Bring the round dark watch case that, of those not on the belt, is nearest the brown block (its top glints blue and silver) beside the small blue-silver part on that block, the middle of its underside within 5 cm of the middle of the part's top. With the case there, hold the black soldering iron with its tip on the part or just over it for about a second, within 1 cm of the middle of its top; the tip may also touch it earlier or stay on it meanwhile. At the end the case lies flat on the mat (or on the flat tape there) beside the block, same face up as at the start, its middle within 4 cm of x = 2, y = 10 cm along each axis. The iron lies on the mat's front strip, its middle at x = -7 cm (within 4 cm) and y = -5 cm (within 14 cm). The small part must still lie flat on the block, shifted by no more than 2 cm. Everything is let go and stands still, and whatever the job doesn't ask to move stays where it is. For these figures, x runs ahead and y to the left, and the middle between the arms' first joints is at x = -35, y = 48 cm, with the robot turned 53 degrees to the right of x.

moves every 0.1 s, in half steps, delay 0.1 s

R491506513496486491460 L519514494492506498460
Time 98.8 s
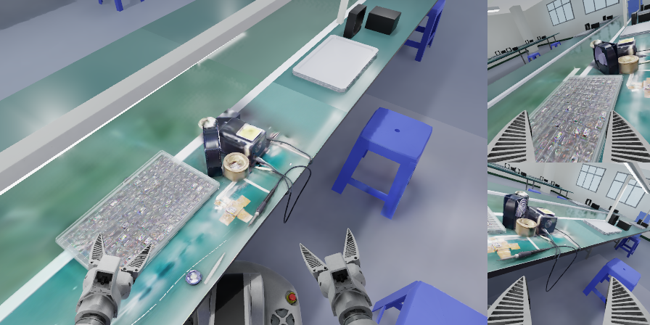C549 R553701356496538592593468517119e539663197 L420699353493538592595529495119e376636210

R480514526491474482460 L538528488487512495460
R480510535491468477460 L550532483482514495474
R478506538493468478480 L550534481480514494500e504512497
R478508538494468477488 L551530484482516495500e505520498
R479512536492468476500 L545528487484514496500
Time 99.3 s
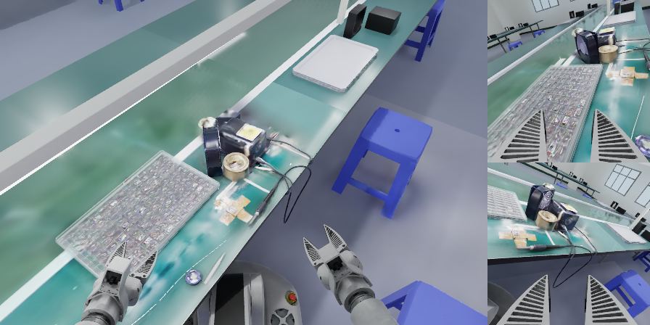C549 R548705362481547586581457541055e553676205 L430706349504550587595524481075e376637212

R481512537492468476500 L547530488484514496500
R482510538492468476500 L549528488483516493500
R482510538492468476500 L549526488483516493500
R484510539494468477500e583522604 L548528487484514496500
R484510539494468477500e578512606 L549526489486516497500
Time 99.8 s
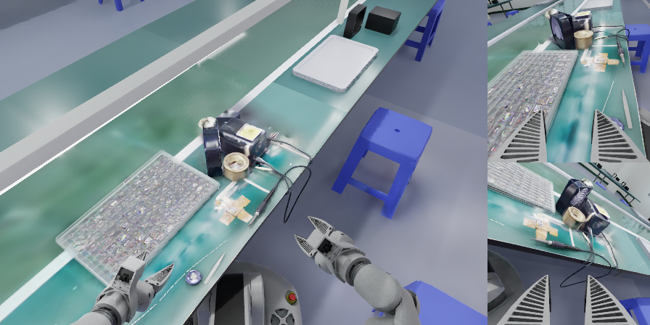C549 R542709369468559575556449565054e576686226 L442715345517562576593515467075e374642217

R484508539494468477500 L548528491484516496500
R489500526497480485500 L527516496490510497500
R486502522496482487500 L520510501494508499500e481500544
R484508518493480487500 L527518492489508499500e478494550
R488506523496480487500 L527518496491510500500
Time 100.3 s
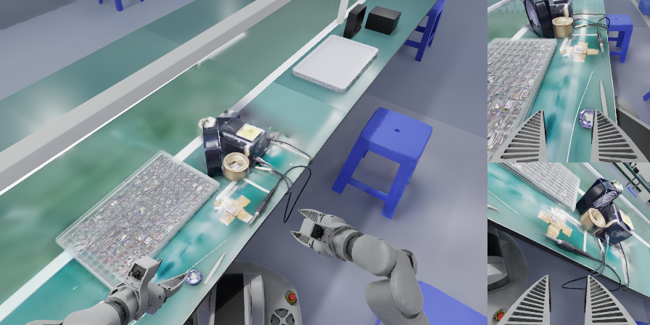C549 R539712375463568564533446577054e590686246 L451721342527570566590507457075e370646226

R492502516497488492500e540474539 L515510501496506500500
R492502511499490493500e541470535 L513508498496504498500
R496506512497490492500 L514510494494504499500
R494506511497490492500 L515512492494506499500e488488532
R493502510498490495500 L509506500497506501500e488484528
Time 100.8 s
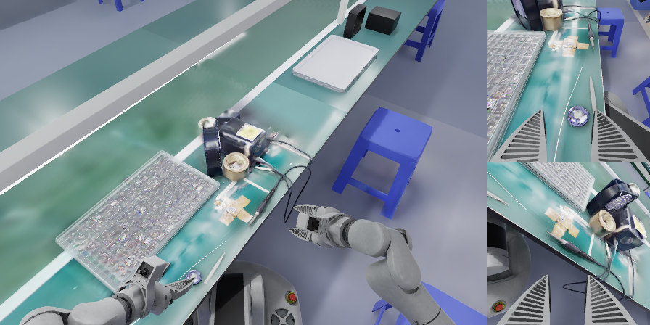C549 R537713378462572558521446581054e599681257 L456724341531573561588503452075e368646234

R493502505497492496500 L511508497496504498500
R493502505497494496500e526474523 L511506497
R495502506498494495500e528470524 L511504497496502498500
R501506507498494495500 L510504498e492490523
R499504506497496496500 L506506501497502501500e492488523
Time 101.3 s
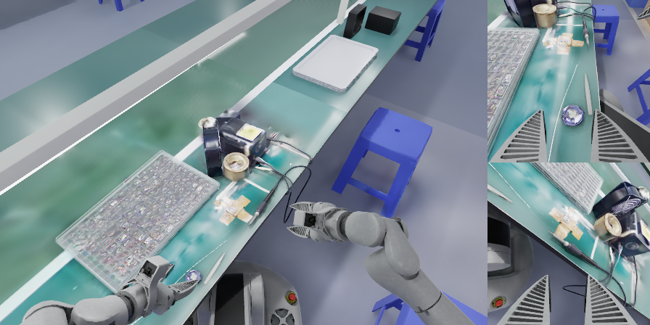C549 R536714380461574554514446583054e603677263 L458725340533574559586502450075e366645239

R496502503 L505504498
hold
hold
R499504497
hold
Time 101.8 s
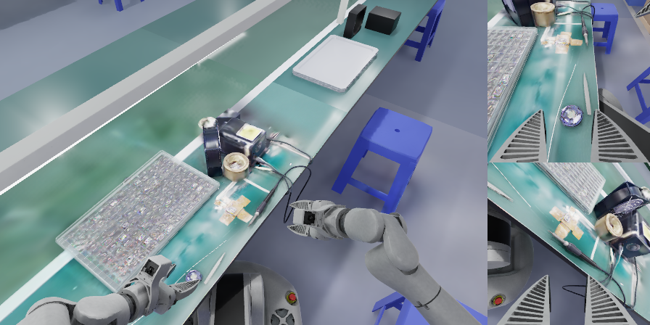C549 R535714381461575553512447584054e604676265 L459726340533575558586501449075e365644243

hold
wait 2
L510522507492500503491
L520544517485500508491
L513534540493502510500
L499518558502502510500e506532580
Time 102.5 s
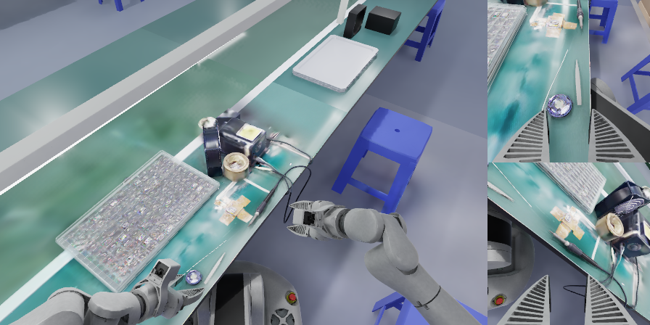C549 R535714380461575553512447584054e604676265 L463734337532581549586497449065e364644255

L499510545504500505500e513558523
L507500533
L504504513
L503504506
L503502504502500501468e505522494
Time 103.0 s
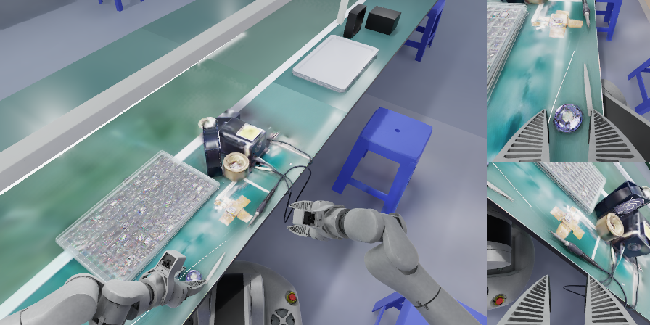C549 R535714380461575553512447584054e604676265 L463737344530582550586500449065e366650263

L501500503502500501468e505518494
L504500502500500500485
L501500503500500500492
L502498501501500498492
L503500499501500498492
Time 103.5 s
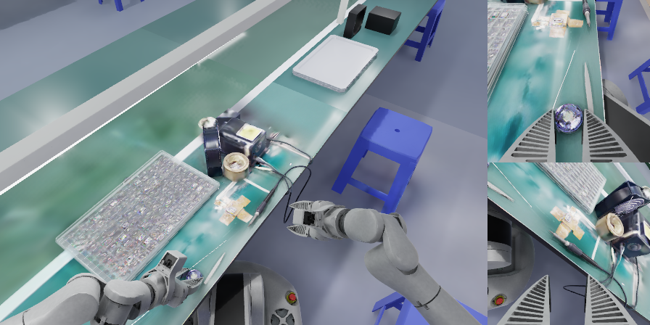C549 R535714380461575553512447584054e604676265 L463738345529581550586501449042e366652263

L501474498
L503444499
L499430502
L499430502
L498458504
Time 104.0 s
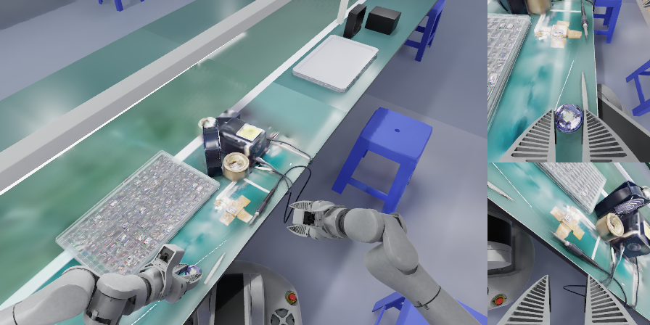C549 R535714380461575553512447584054e604676265 L463727344530581550586500449042e365648264

L499484506
hold
hold
hold
hold
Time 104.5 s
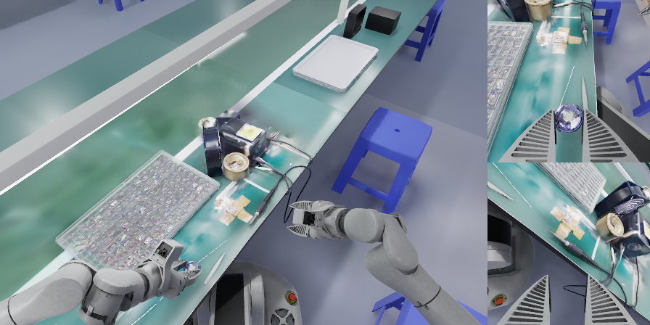C549 R535714380461575553512447584054e604675266 L463724345529581550586501449042e365646266

R492506511497486492500 L510502528
R483512525493474483500 L518506557500502500490
R493496530498480486500 L502486569506500501490
R497486539501480485500e524448571 L505482573506500501490
R484504530496472482500e517446588 L515500566502502501490
R500486538501482485500 L511490560
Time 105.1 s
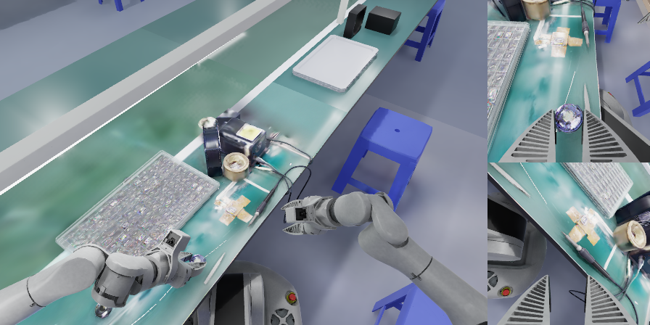C549 R531720382461583539491454588054e607669279 L466727353530583548585500447042e367649276

R496476546503482486500 L513488561e510500546
R482498538496472482500 L515502566502504501490e515500558
R486482540502480488500e489480564 L506486566
R482474547504480488500e485476567 L509490561
R485492542498474483500 L515504562
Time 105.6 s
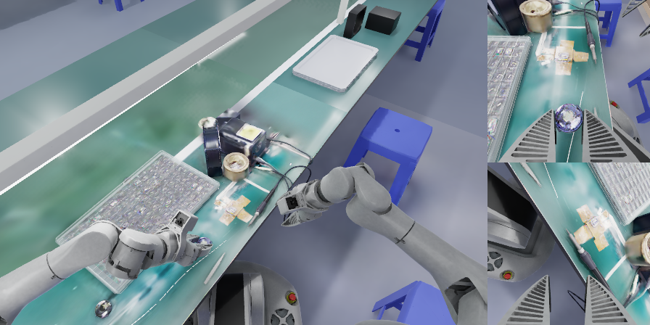C549 R529722387466590528469461587054e605664297 L469727366531582548584500446042e370652288

R478490554499468481500 L520502574503502499490e522502557
R471492550497466480500 L522502570e520492556
R473490551497466480500e469424599 L516496574
R476474562500468482500 L518498566
R475472566501468480500 L521506551
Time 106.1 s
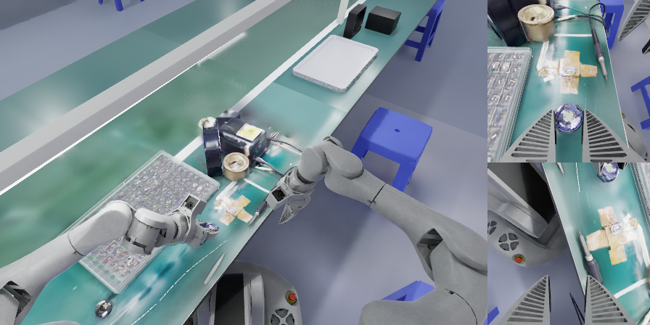C549 R525727394478597512441477577054e596656317 L474729381532582548584500445042e376654299

R469484551497466480500e437424586 L519508546e521496538
R475476543501478489500 L512504529e510486528
R474476541502480492500 L507496535
R478500525497478489500 L507502531
R476500524498478487500 L509504525
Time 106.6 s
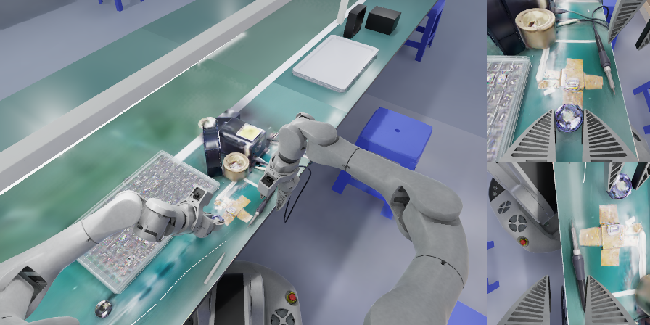C549 R522726403489599505424488564054e585643333 L477731389532581549584500445042e380654306

R482494518499486493500 L506502514
R485494512498488495500 L505504512e504488513
R488500510497488494500e467470521 L505506512e503486515
R485500510498488495500e465468520 L500496522
R484492518502490496500 L500498518
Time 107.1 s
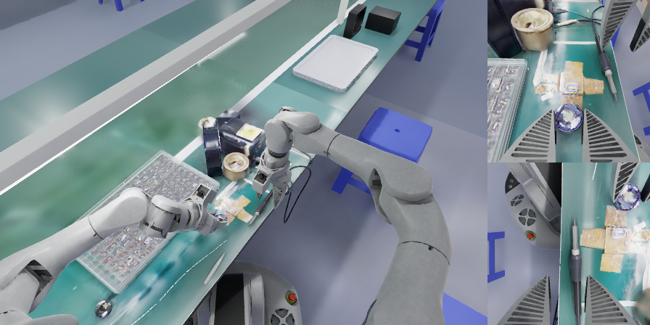C549 R520728406496600501417497555054e575638339 L479733391532582548583500445042e382653309

R485494515500490496500 L502502513
R487502507498490495500 L503502511
R488504505498488495500e463476515 L503502511
R492504503497492496500e476470512 L503502508
R487486511 L501500507
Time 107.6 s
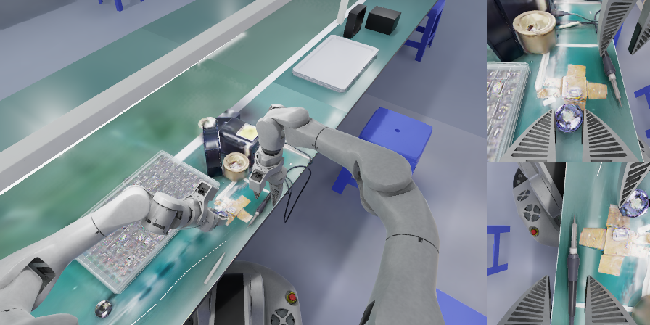C549 R519729407501600499413501549054e568634342 L480733394532581549584500445042e383653310

R489490508 L500500504
R495498502
R494500499
R496500500
hold
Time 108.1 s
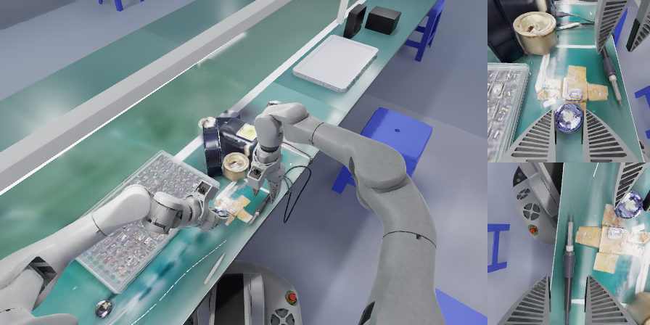C549 R518727409501600499413501549054e566632343 L480733394532581549584500445042e383653311

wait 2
R497522492500504500493 L502506501
R494542486500510500493 L506510501
R500548487500510500500 L508514502
R505540494501506498500e503494499 L509514500
R508530497e496486503 L507512499
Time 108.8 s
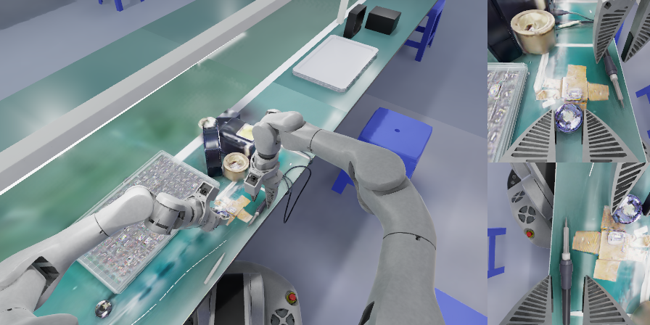C549 R516734406500600499415500552047e566634343 L481735395531581549583501445042e384654311

R497512505 L504508500
R499506506 L503506499
R502508501 L503506499
R504506500500502500460e496488503 L501506498498502499521
R504504500500502500460e496488503 L501502498498502499521
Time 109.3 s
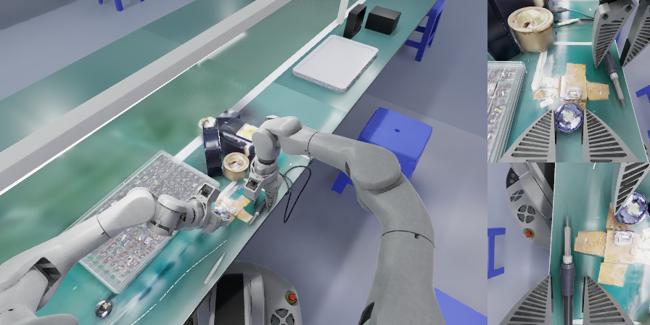C549 R516738406500600499415501553038e566633343 L481736395532581549583501444044e385655311

R500500500500500500471 L500500500500500500516
R500500500500500500483
R500498500500500500483
R500498500500500500483
hold
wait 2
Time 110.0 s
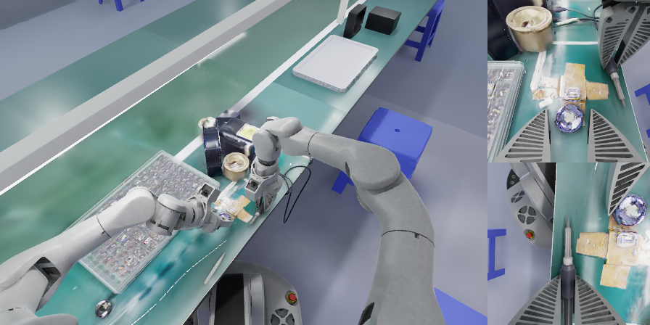C549 R516738406500600499415501553017e566632343 L481736395532581548583500444061e384655311

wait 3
R502498505
R503496511503502499490 L497500501
R499478511 L489476487
R494458511503504499490 L478452473
R489454521507512495490e486454509 L464456456505500498519
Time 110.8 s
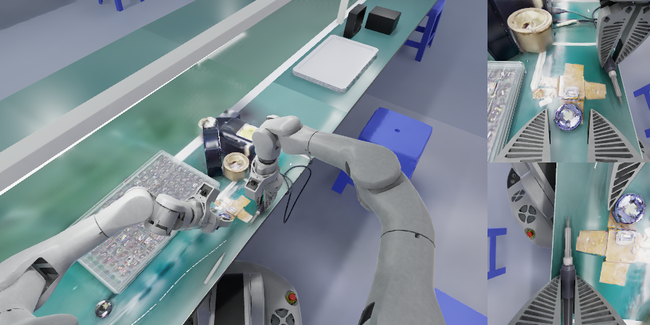C549 R517736406501600500415501553017e566631343 L481733393533581548583500444061e383654310

R482462529511518492490e474452511 L455474447508500497519
R484470530511516492490 L461492450506500497510
R483480527508514493490 L463496458505500498500
R489492521506516492490 L467498460505500498500
R490496519507514495490e470480505 L468498463504500497500
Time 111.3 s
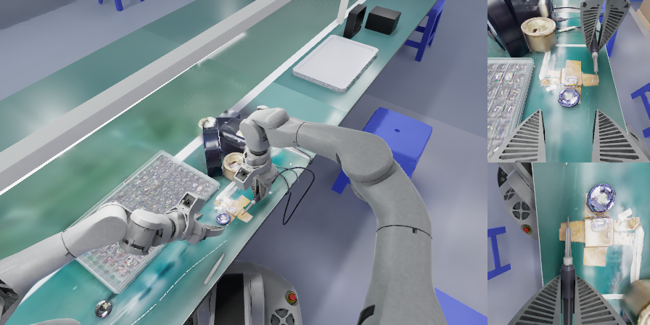C549 R513729412507600506423502563017e561624345 L473727382535577553583500444079e372647297

R493498514506512497490e476478503 L471500469504500497500
R492490519506510497490 L475500478
R495494513504506497490 L487502486
R498498512505508496490 L495500497e498508486
R498498512505510496490 Le499514488
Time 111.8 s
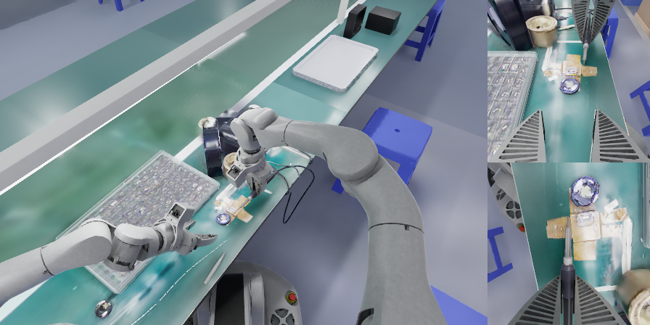C549 R511728415511599509428501569017e556622345 L469726377537575555583500444079e367641289

R496500512505510496490e474486502 L498508495
R497500510505508496490e474484502 L496504500
R493490517506508497490 L496500503
R496492516504508497490 L496500503
R500496513504508497490
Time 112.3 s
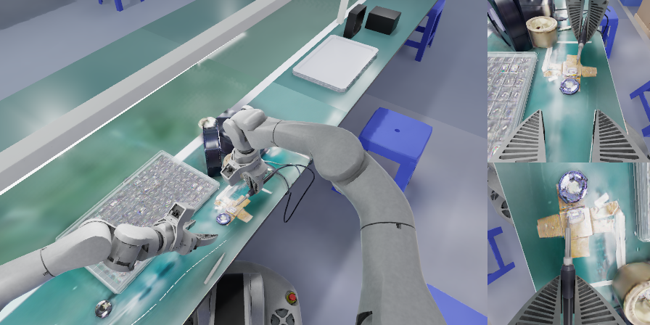C549 R510728417514598512433501574017e551620346 L469726376537575554583500444079e367643288

R498500508504506497490 Le500514491
R498500504e487490500 Le500514491
Re489490499 L505508491
R501494507
R500496504 L500494504
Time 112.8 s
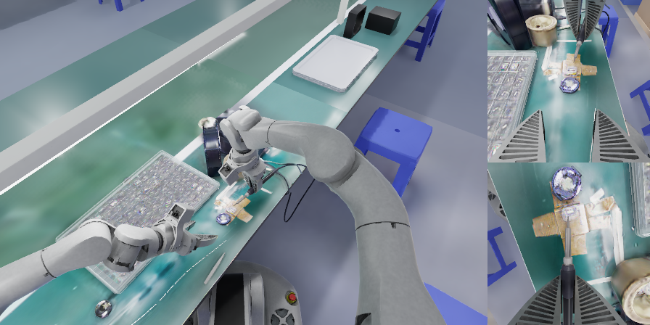C549 R509728418516598513435501576017e548620346 L468727376537576554583500444079e368644287

R503498504 L501496503
R503498504
hold
hold
hold
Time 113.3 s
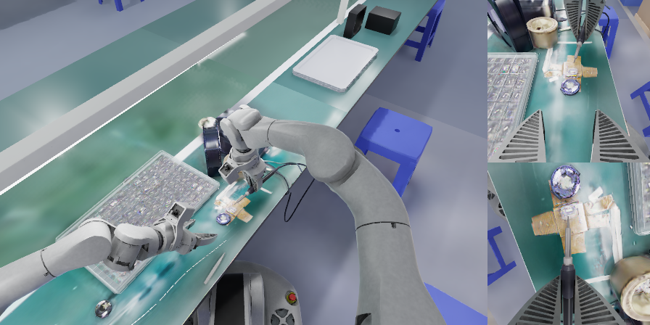C549 R510727419516598513435501576017e548620346 L469726377537575555583501444079e368645287

hold
R498508499
R498512499
R497516496
R500514496
R500514496
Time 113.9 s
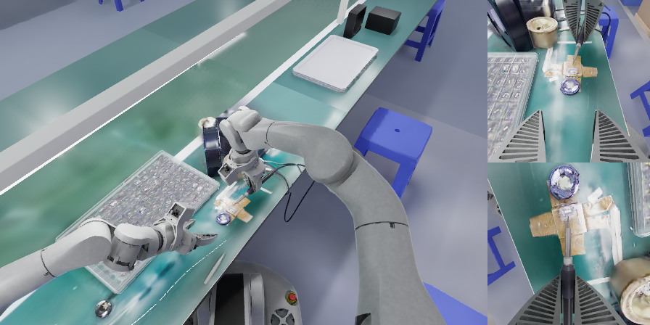C549 R509729419516598513435500576017e548620346 L469726377537575555583501444079e368645287

R502514496
R502514496e489496499
R503512499e489494499
R496502503
hold
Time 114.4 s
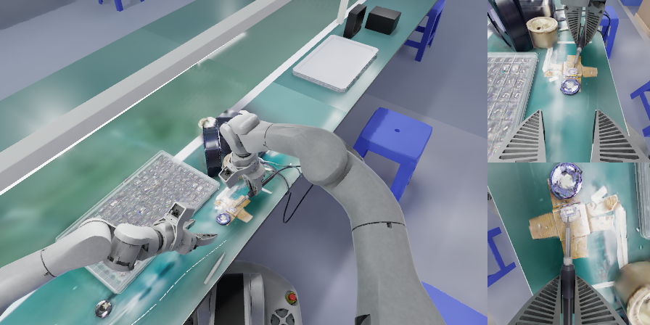C549 R509732418516598513435501576017e547620346 L469726377537575555583501444079e368645287

hold
hold
hold
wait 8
R507490486495494504490
R516482474491486509490
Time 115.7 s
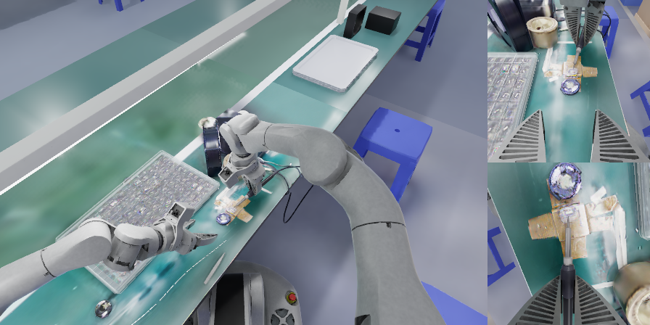C549 R509732418516598513434501575017e548620346 L469726377537575555583501444079e368645287

R523488465486478513490
R525500461483472516490
R526516464484474514490
R523526469486478513490
R516534483492488507490
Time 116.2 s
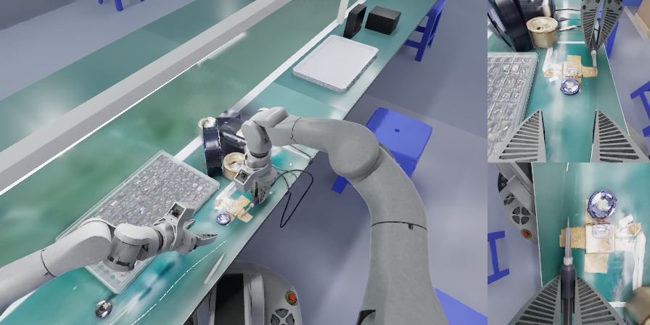C549 R513732409502600502421501561017e559617345 L469726377537575555583501444079e368645287

R510534494
R504526500
R504516500
R504508502501500498529
R504504502501500498529
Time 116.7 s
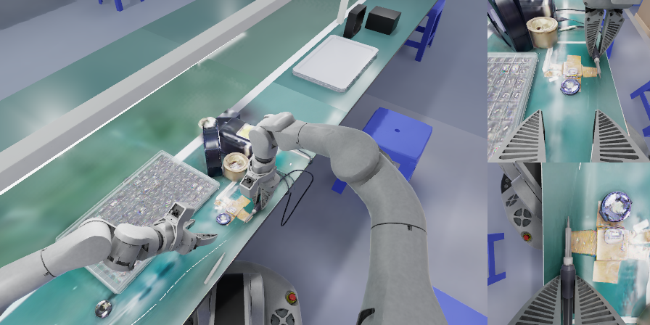C549 R514737407500600499419500558018e561621345 L469726377537575555583501444079e368645287

R504502502501500498525
R505502503
R505502503
R504502502
hold
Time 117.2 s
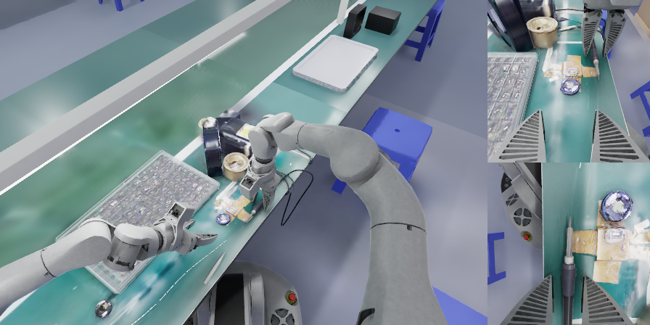C549 R514737407501600500419501558044e561620345 L469726377537575555583501444079e368645287

R503472499
R502444501
R498412504499500502536
R494394503501500503536
R490426502501500503520
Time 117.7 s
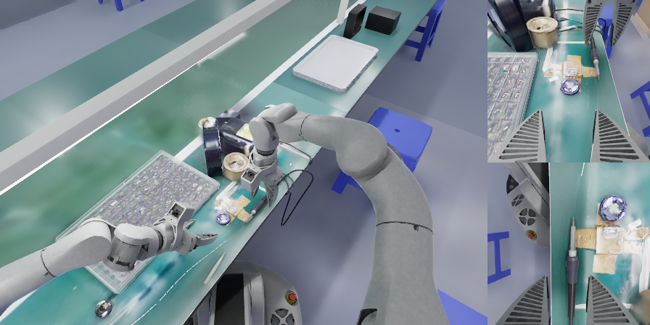C549 R516727407502600499419502558068e562616344 L469726377537575555583501444079e368645287

R490468502
R492492498
R491494500
R491494500
R491494500
R496496500
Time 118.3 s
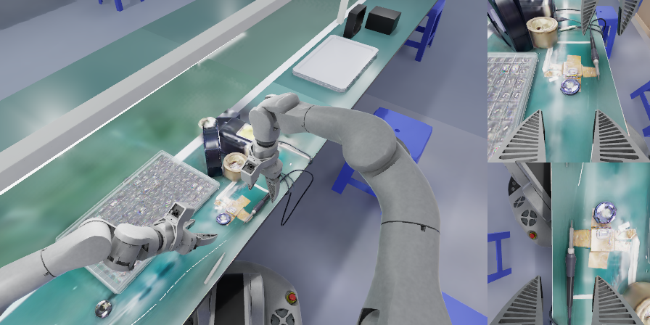C549 R515721407501600500419501558079e563611344 L469726377537575555583501444079e368645287

R497496501
hold
hold
hold
hold
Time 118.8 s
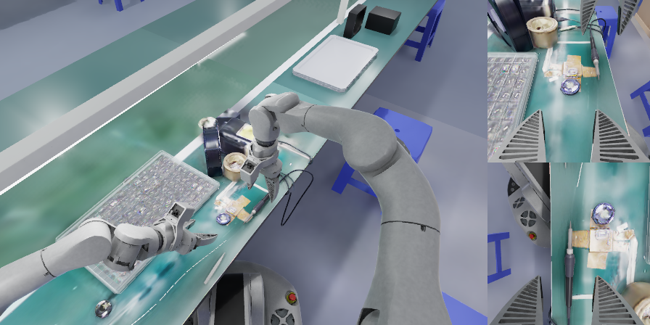C549 R515720407501600500419501558079e563611344 L469726377537575555583501444079e368645287

hold
hold
hold
hold
hold
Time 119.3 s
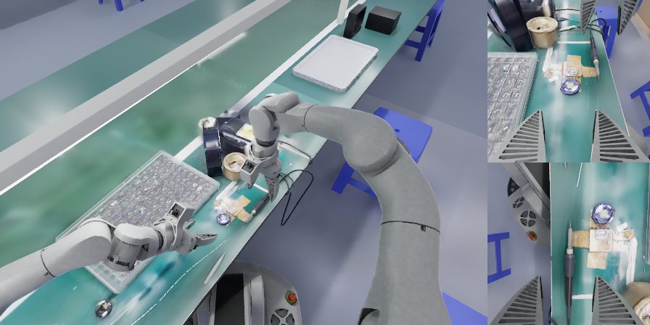C549 R515720407501600500419501558079e563611344 L469726377537575555583501444079e368645287

hold
hold
hold
hold
hold
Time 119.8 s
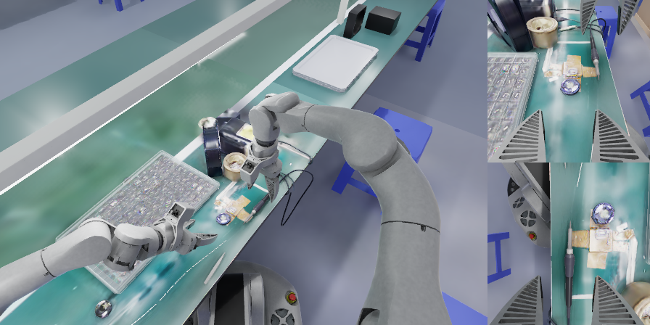C549 R515720407501600500419501558079e563611344 L469726377537575555583500444079e368645287

done
